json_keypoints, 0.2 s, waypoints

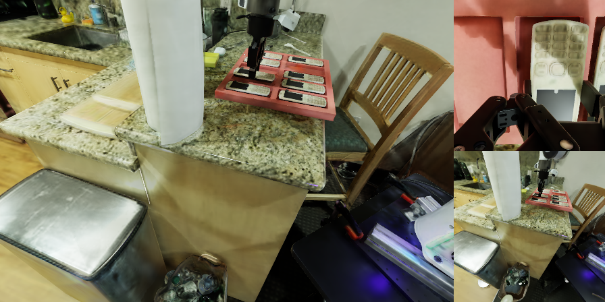R 616 182 44, -1 2 -100, -69 72 2, 55. Camera 31 608 335, 64 -38 -66, -46 -88 6
{"arm": {"points": [616.9, 179.7, 163.6, 642.1, 155.1, 42.9, 589.9, 209.4, 44.4]}}

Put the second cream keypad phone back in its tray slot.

{"arm": {"points": [623.5, 178.7, 162.8, 635.8, 166.2, 42.8, 611.4, 190.7, 42.7]}}
